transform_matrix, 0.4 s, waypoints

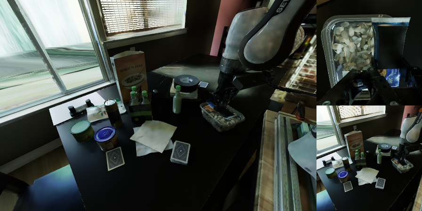R 305 -77 120, -1 1 -100, 53 85 0, 40. Camera 249 431 463, 51 -63 -59, -80 -60 -4
matrix: -0.848 0.530 -0.007 0.305 0.530 0.848 0.008 -0.077 0.010 0.003 -1.000 0.120; gripper: 0.040

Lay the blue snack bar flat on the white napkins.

matrix: -0.941 0.339 0.000 0.395 0.339 0.941 -0.003 0.059 -0.001 -0.002 -1.000 0.091; gripper: 0.025
